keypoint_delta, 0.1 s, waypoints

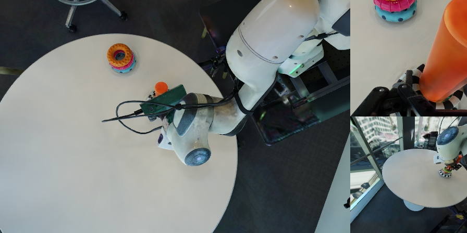R -47 972 269, -31 69 66, 90 -2 43, 59. Camera 1066, 0 98 20, 100 0 0

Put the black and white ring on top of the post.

R494509496535498519464500483
